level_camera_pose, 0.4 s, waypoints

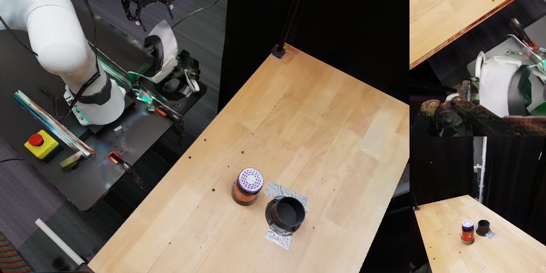R -142 564 670, 35 83 -43, -91 21 -35, 87. Camera 795, 0 89 45, 100 0 0
R465641418535583457409521465087

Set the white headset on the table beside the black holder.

R466662418537583459409524467088
